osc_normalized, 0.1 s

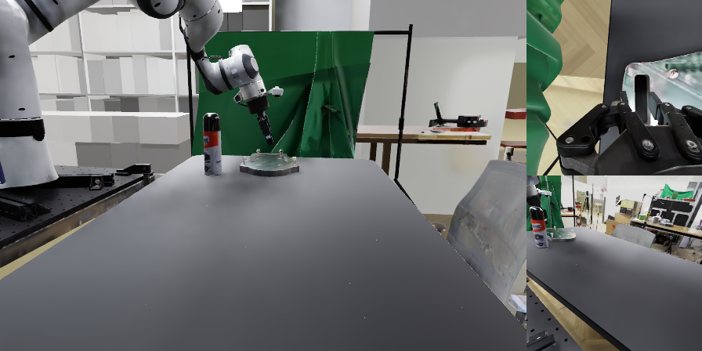R 460 627 67, 33 5 -94, 14 -99 0, 33. Camera 689 -676 272, -19 95 -25, 98 19 0

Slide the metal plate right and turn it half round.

[0.000, 0.002, -0.003, 0.000, 0.000, 0.000, 0.25]
